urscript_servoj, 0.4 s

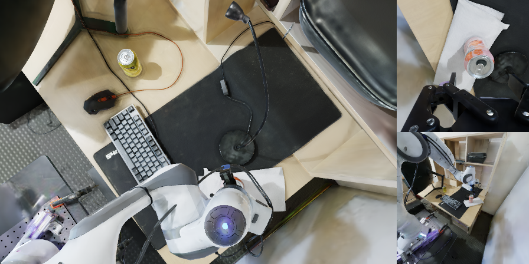R joints -9 24 -7 -110 3 145 -1, 650 -182 166, 17 -6 -98, 31 95 -1, 88. Camera 621 -42 989, 6 8 -100, 80 -60 0
servoj([-0.1591, 0.4153, -0.1178, -1.9189, 0.0540, 2.5307, -0.0202])
rq_move(1)

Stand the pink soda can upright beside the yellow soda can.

servoj([-0.1646, 0.4466, -0.1098, -1.9192, 0.0578, 2.5602, -0.0210])
